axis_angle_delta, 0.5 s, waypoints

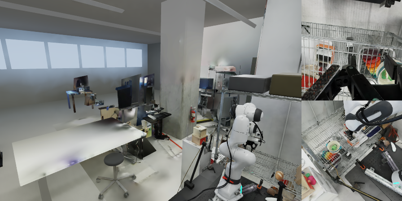R 493 69 211, -5 -4 -100, -20 98 -3, 47. Camera -1171 -425 1085, 59 77 -24, 79 -61 0

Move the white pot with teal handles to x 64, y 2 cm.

position: 13.3 9.1 -12.1; rotation: 0.65 -0.28 -0.71 7.6; gripper: 3.3
